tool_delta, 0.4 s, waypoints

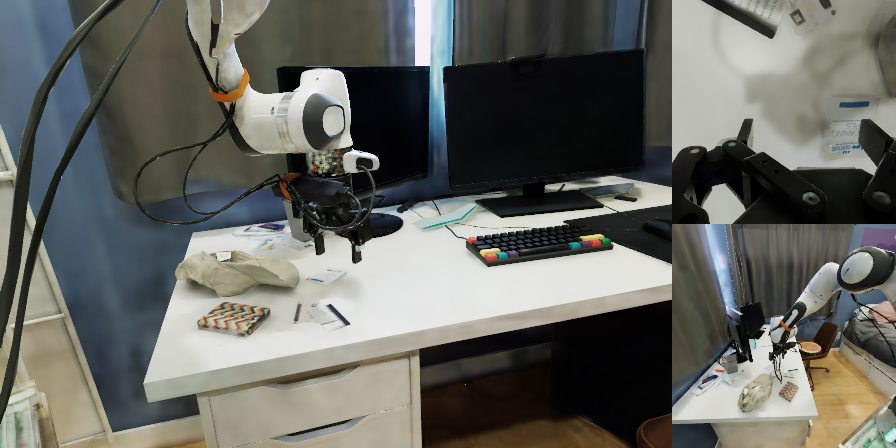R -20 308 792, 0 100 0, -78 0 63, 87. Camera 371, -2 29 96, 100 8 0

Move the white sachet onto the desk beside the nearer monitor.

R477551520500500500500
